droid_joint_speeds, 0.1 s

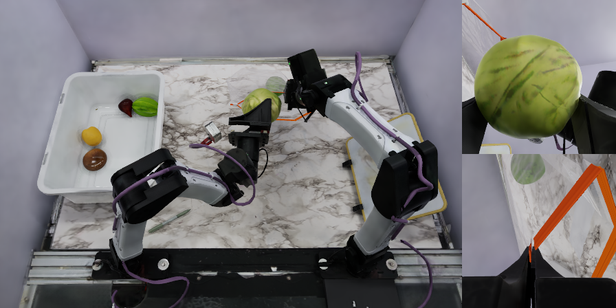R joints 25 97 85 -41 19 113, 430 -135 216, 65 -5 -76, -76 6 -65, 2. L joints -61 111 51 78 -55 -75, 340 -55 252, 98 -7 19, -18 1 98, 82. Camera -195 16 970, 50 2 -87, 0 -100 -2

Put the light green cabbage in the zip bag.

[0.00, 0.00, 0.00, 0.00, 0.00, 0.00, 1.00, 0.01, 0.10, 0.02, 0.07, 0.02, -0.02, 0.25]
